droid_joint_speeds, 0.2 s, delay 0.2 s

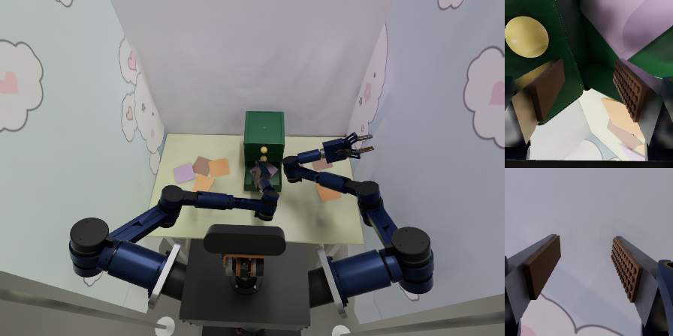R joints 157 -90 38 6 -134 0, 526 -457 342, 12 -95 27, -45 -30 -84, 46. L joints 16 115 -43 -26 81 0, 545 -2 97, 76 19 -62, -65 23 -72, 43. Camera -187 -29 1282, 52 3 -85, 4 -100 -1

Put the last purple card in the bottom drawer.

[0.00, 0.00, 0.00, 0.00, 0.00, 0.00, 0.40, -0.06, -0.03, -0.10, -0.02, 0.08, -0.02, 0.39]
